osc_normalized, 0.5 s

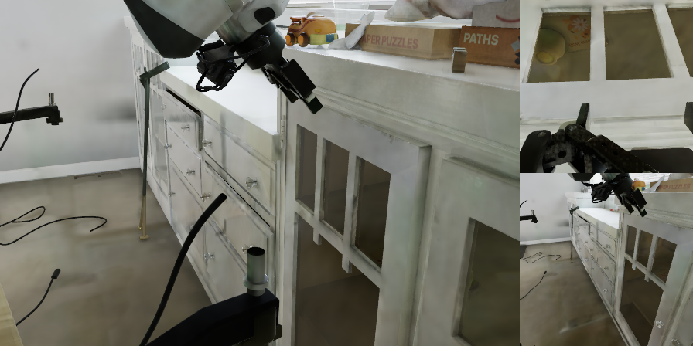R 629 -13 303, 60 -18 -78, 29 96 1, 88. Camera 78 -636 470, 55 76 -33, 81 -58 0

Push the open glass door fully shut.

[0.001, -0.003, 0.003, 0.000, 0.000, 0.000, -1.00]
